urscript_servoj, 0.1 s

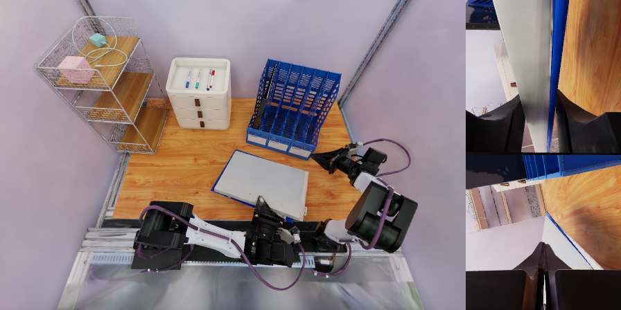R joints -32 81 33 7 -68 54, 308 -304 152, 73 63 -26, -22 -14 -97, 0. L joints -98 110 65 -7 -74 38, 115 -80 145, 93 -31 -22, -22 5 -98, 26. Camera -114 11 860, 51 2 -86, 2 -100 -1
servoj([-0.5577, 1.4053, 0.5799, 0.1165, -1.1865, 0.9404]) # right
rq_move(255) # right
servoj([-1.7144, 1.9240, 1.1344, -0.1207, -1.2959, 0.6634]) # left
rq_move(181) # left

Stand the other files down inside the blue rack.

servoj([-0.6138, 1.4464, 0.5875, 0.4380, -1.1481, 1.2093]) # right
servoj([-1.7153, 1.9292, 1.1164, -0.1137, -1.2560, 0.6694]) # left
rq_move(255) # left
